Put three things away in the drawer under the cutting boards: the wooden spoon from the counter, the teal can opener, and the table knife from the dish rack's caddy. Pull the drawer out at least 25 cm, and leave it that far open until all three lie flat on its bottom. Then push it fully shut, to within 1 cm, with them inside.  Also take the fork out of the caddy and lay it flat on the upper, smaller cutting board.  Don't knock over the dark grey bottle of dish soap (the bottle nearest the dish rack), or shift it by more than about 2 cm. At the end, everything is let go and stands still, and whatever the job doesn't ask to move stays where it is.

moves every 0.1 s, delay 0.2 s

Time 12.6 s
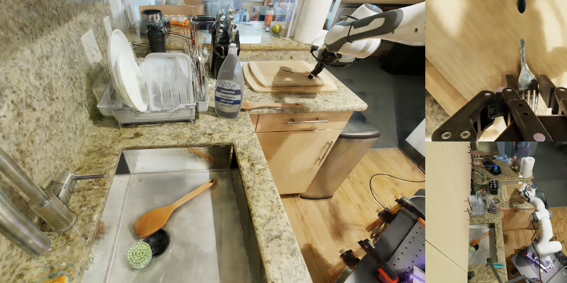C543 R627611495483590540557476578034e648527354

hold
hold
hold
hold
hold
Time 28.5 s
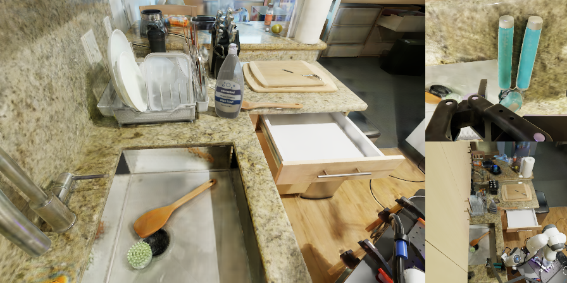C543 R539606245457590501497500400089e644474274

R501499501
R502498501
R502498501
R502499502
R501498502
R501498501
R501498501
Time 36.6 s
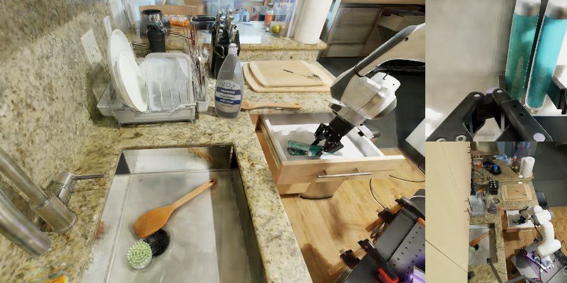C543 R611652400462592494509497400051e638499334

R492499502502500504522
R493499501502499504522
R493500501502499504522
R493498501502499504515
R494496502502500503506
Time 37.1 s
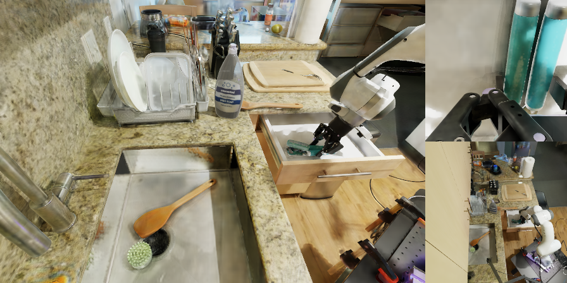C543 R611653401461592495509498400062e639500335

R496494502
R497494501
R499495499
R500495498
R500495498
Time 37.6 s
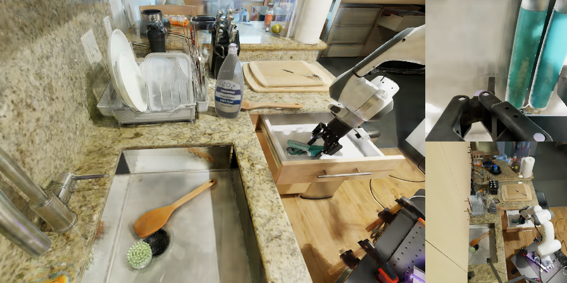C543 R609654402458591496509500400073e639500336

R500496498
R501497497
R501498496
R501499496
R501500497
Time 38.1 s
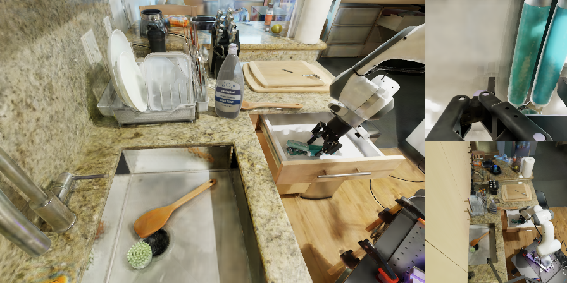C543 R609653402458591497509501400073e640500336

hold
hold
hold
hold
hold
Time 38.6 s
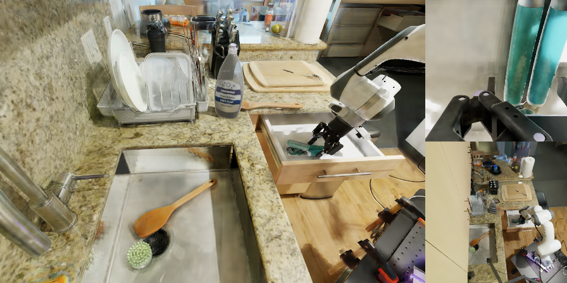C543 R609652401458591497509500400073e640499334

R500488500500500498500
R500476500500500496500
R501457500500500493500
R501442498500501490500
R497432499500501489500
R493428498499502488500
R482429503499502488483
R474433509498503487483
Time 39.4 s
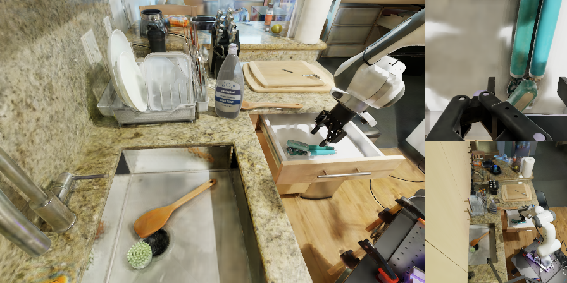C543 R609637404467594499510502400073e639491326

R461442519499503486486
R452449529499503485500
R445456538499503484500
R443460544499503483500
R442469552499503483500
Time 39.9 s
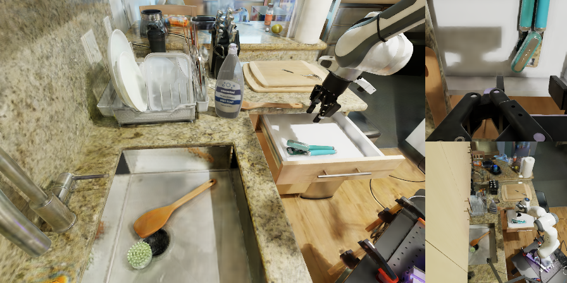C543 R595611409480598500509502400056e638484314

R441477559499503483500
R446493562500503486500
R450505563500503488500
R462515554500502490500
R472518545499502492500
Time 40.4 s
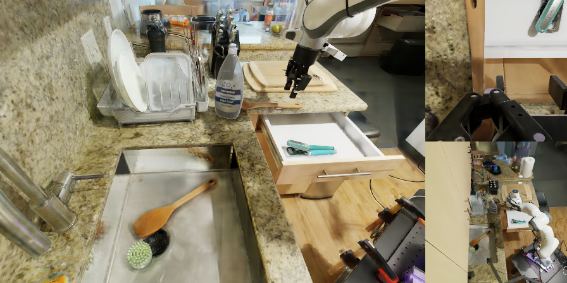C543 R573596423492600500508501400056e628492320

R484516533499502493500
R493512523499502495500
R497508514500502496500
R499505508499502496500
R500505505499502496500
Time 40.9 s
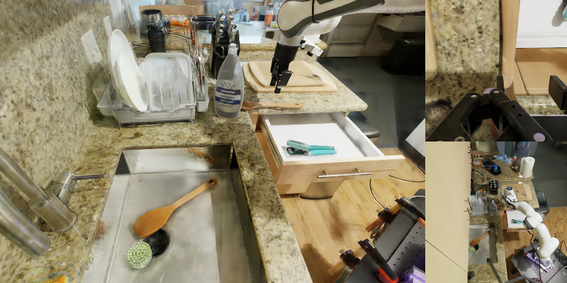C543 R564599435497600500508501400056e620505330

R500505504499502496500
R500505505500501497500
R499503505
R499500504
R499498502
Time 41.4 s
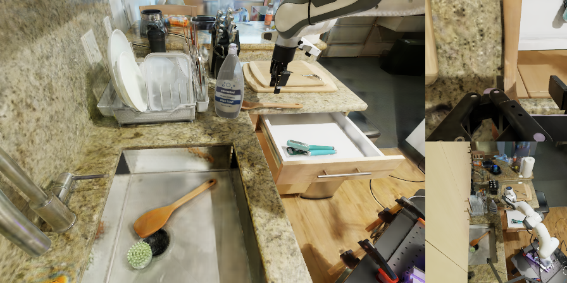C543 R564600435499600499507499400056e619508331

R499497501
R500498499
hold
R501500498
R501500498
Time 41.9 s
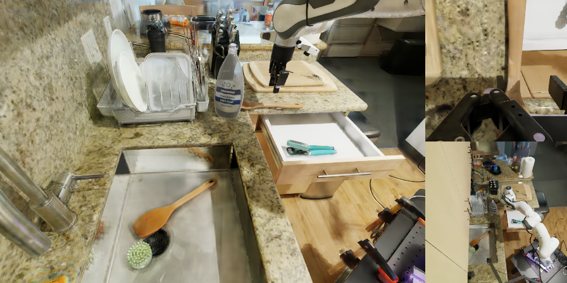C543 R564600437500600500506500400056e618509332

R501500498
R501500498
R501500498
R501500498
R501500498
R501500498
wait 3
R500498499
R500498499
hold
hold
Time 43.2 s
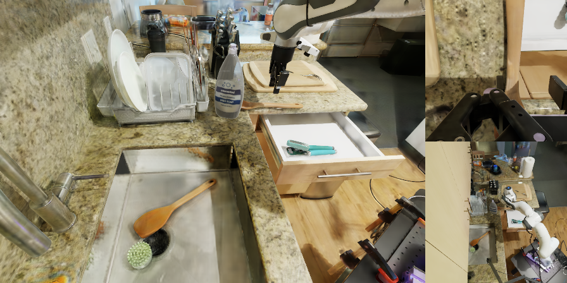C543 R564601436500600499506499400056e619509332

hold
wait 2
R499501502
R498510504
R498520505
R497532507
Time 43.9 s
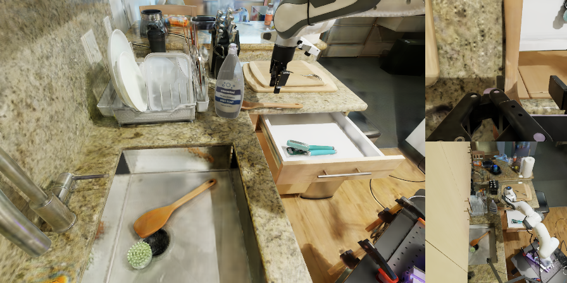C543 R564600436500600499506499400056e619509332

R497542509
R497544510500501500500
R497542510
R497537510
R496531509
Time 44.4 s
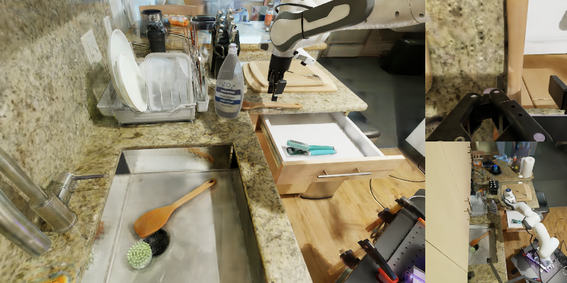C543 R564610436501600499506499400056e617512333

R495526508
R495523508
R495516508
R495511507
R495507507
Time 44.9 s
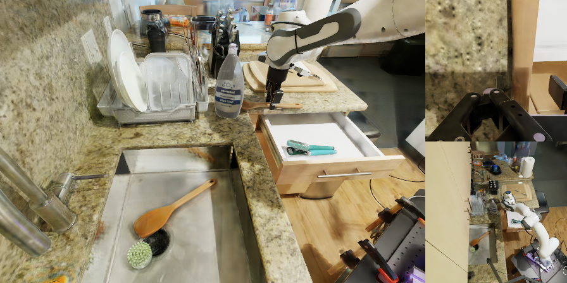C543 R565620437502600499506499400056e616516335

R495505507
R495505507500501502460
R495505507500501502460
R496506507500501501460
R496505506500501501460
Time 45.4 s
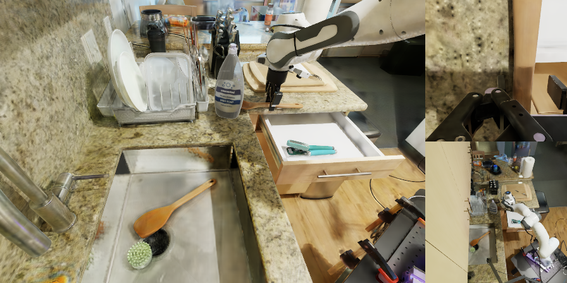C543 R564621437501600500506500400048e616517336

R497504504500500501467
R498502501500500500477
R499502499500500500477
R500502498499500500477
R500502497
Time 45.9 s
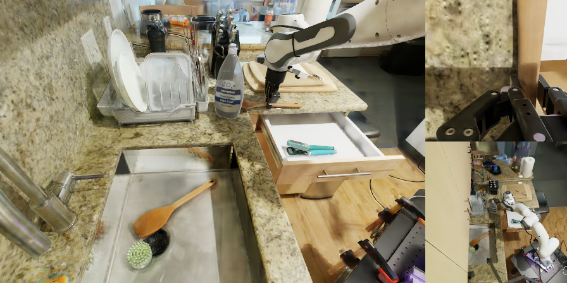C543 R563622439500600500506500400024e616519337

R500502497
R500502497
R501502497
R501502497
R501502497
R506493500
R510484502
R526476504
R540467506
R557461504
R569458499
R578464482499501499490
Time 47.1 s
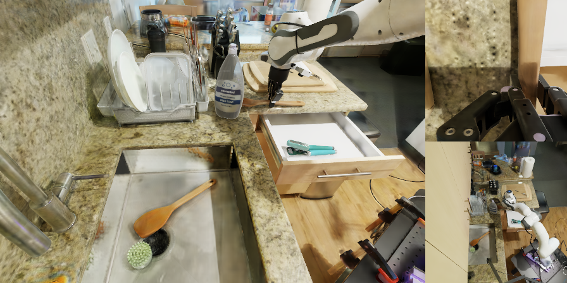C543 R568620442500600500504500400024e618517337

R583471466499503499490
R584481450500505499490
R584489439501506500490
R580501435501505500490
R577510435501505500490
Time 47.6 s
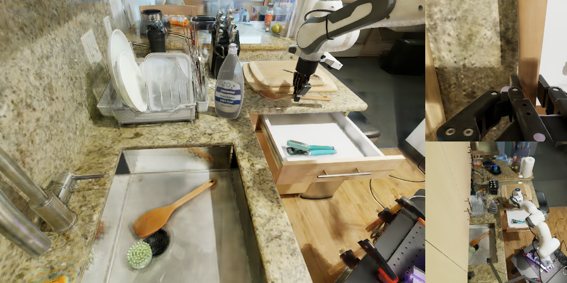C543 R595613439500600499498499400024e627504333

R560525447502503500490
R544537461
R525547477
R511553488
R503553497
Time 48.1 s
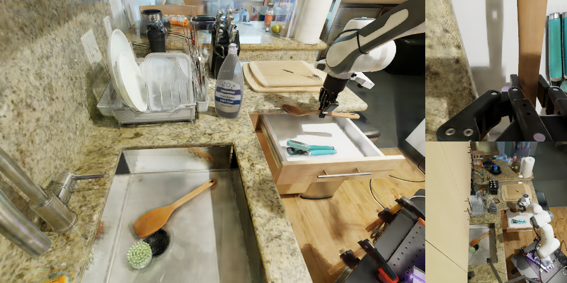C543 R617624423501600498490498401024e634494327

R501551502
R501540504
R501529506
R501519507
R500514506
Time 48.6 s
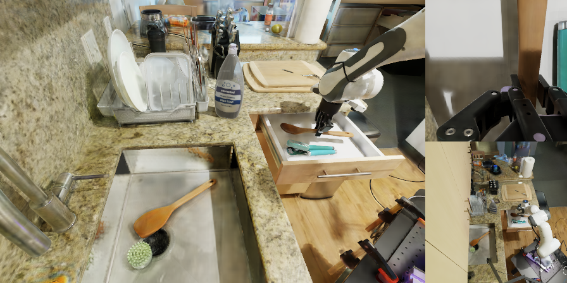C543 R619645420501600498490498401024e632502334

R500512505
R501512504
R501506504
R501501505
R501498504502498501521
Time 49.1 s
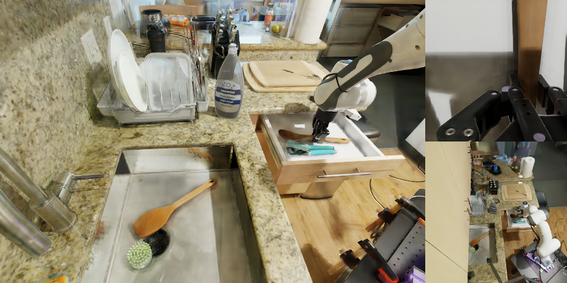C543 R619653420501600498490498401024e630507337

R501498504502498501521
R501498504502498501521
R501498504502498501513
R502498503
R501497501
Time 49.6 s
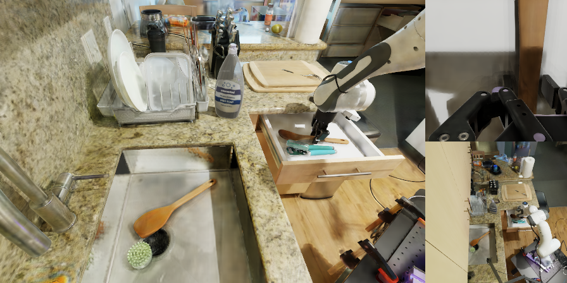C543 R619654420500600499490499400043e631507338

R500497500
R500497499
R499497498
R500497498
R500497498
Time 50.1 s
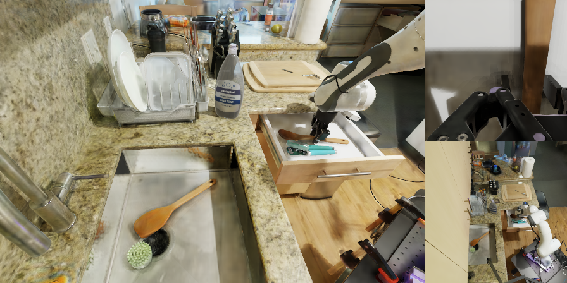C543 R619654422500600500492500400045e631507338

R500497498
R500497498
R500497498
R500498498
R501499497
R501500497
R501500497
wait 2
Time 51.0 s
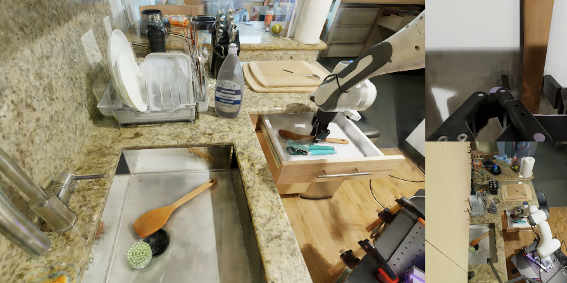C543 R619653421500600500492500400045e631507338

hold
hold
R500488500502496499500
R500475499503492498500
R501454496507485497500
R502436494509480496500
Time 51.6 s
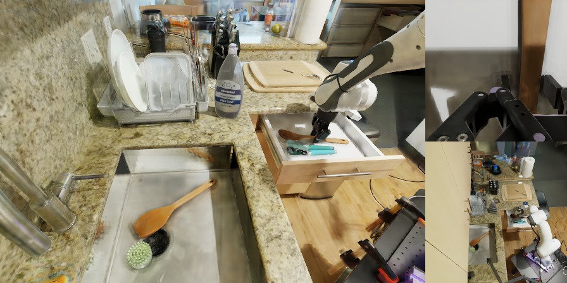C543 R619652421499600500493500400045e632505337

R501424490511477495500
R500418487512475495500
R492418485512473495469
R486420483512472495469
R473423483513471495472
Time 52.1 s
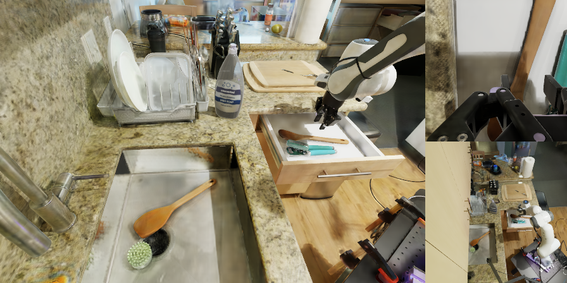C543 R617630421502599512518512402043e636492325

R462426484514470495482
R452430485514470495491
R446433486514470495500
R444436488514470495500
R443437489514470495500
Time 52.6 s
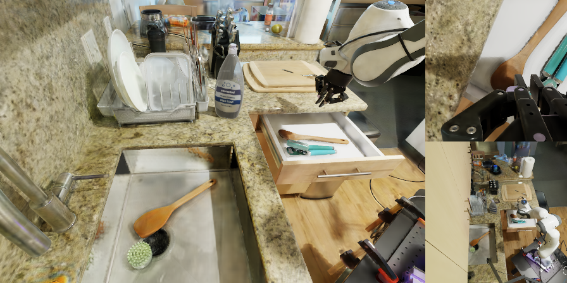C543 R603601416499596529553525419013e643479306

R442438490514471494500
R442437491514471494500
R440436494514471494500
R440435496514471494500
R439436497514472493500
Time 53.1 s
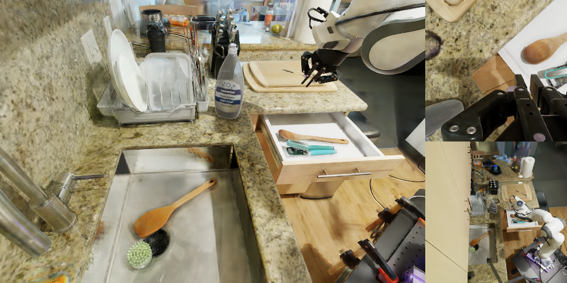C543 R577575410488589544582534454013e649475295

R439436498514472493500
R438437498514472492500
R438438498514472492500
R434442501514472492500
R429446505514471493500
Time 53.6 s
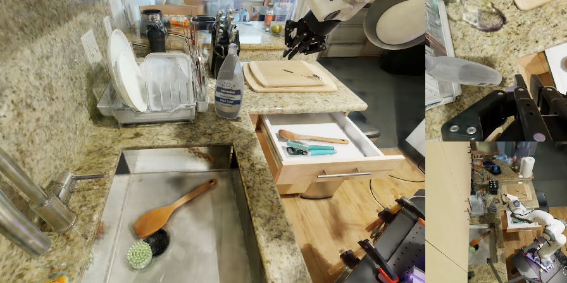C543 R555553407474581552593535490013e650474291

R422459515513470493500
R414471525513470493500
R408489538514471493500
R404501547514472494500
R405513554513474495500
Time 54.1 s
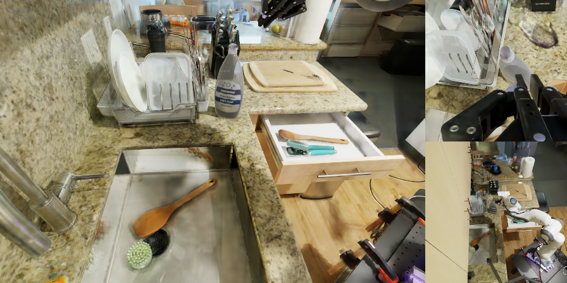C543 R531533406459574553591527533013e644476294

R409520558512476496500
R423525555509482498500
R437528551507487499500
R452531548505492500500
R461534543504495500500
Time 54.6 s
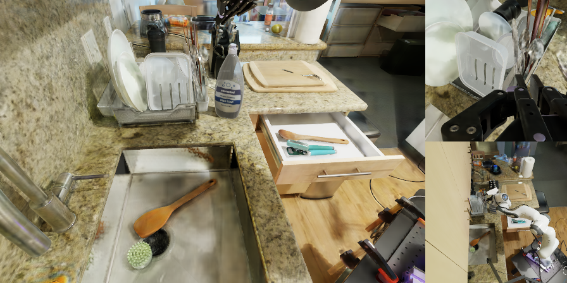C543 R503537418448570548577515562013e627487311

R467537537503497500500
R470540533502498500500e477553539
R472542532e479555537
R474543533
R479541532
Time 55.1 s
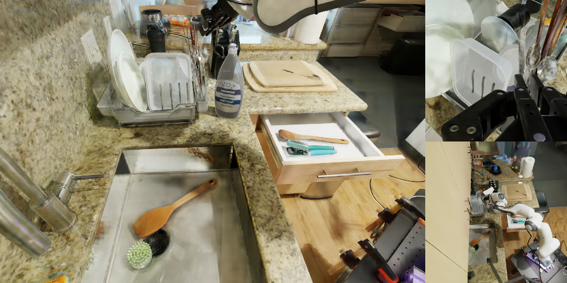C543 R493548428445569547573511568013e619502325

R481537529499503501500
R485527521499503501500e485543519
R488518515e489533514
R492512510498503500500
R497510510498504500500
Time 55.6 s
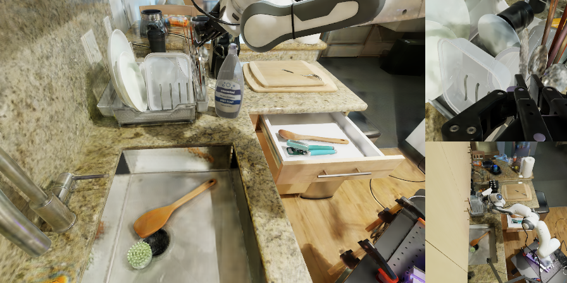C543 R487558435444568547571511569013e615514333

R499510509498504500500
R499512508498504499500
R499511507498503500500
R498506505
R498501503
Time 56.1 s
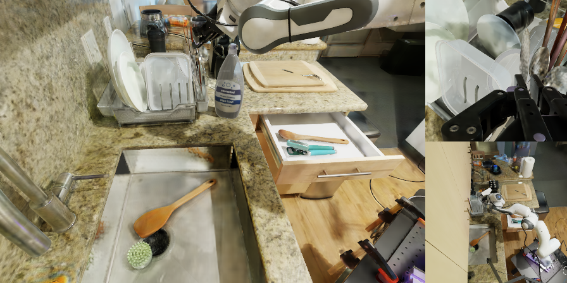C543 R486560437445568547572511568013e614517335

R498498501
R499497499
R499497498
R500499497
R501500498
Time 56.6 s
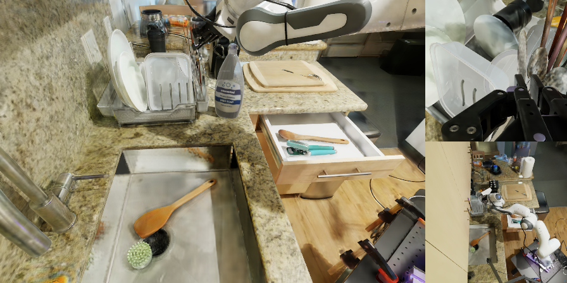C543 R486561439445568548573512567013e614520335

R502501499
R502501499
R502501499
R502501499
R502501499
R502501499
R502501499
R502500500
R502499500
R502498500
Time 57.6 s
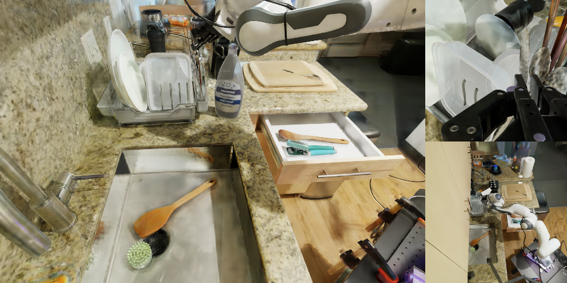C543 R485561438445568548573512567013e613520335

R501498499
R501498499
hold
hold
hold
